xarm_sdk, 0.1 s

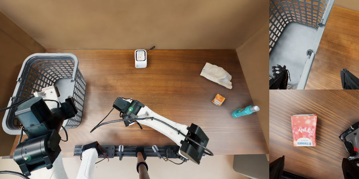R 188 37 117, 5 2 -100, 41 -91 0, 77. L 210 327 365, 68 25 -69, 34 -94 0, 72. Camera 68 27 885, 36 1 -93, 0 -100 0
right.set_servo_cartesian([187.8, 37.1, 117.3, 179.9, -3.1, 24.4])
right.set_gripper_position(629)
left.set_servo_cartesian([210.1, 326.9, 364.7, -179.8, -46.6, 19.5])
left.set_gripper_position(587)

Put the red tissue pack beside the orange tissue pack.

right.set_servo_cartesian([187.7, 59.0, 103.6, 179.4, -4.7, 23.7])
right.set_gripper_position(637)
left.set_servo_cartesian([210.3, 327.0, 364.7, -179.8, -46.6, 19.5])
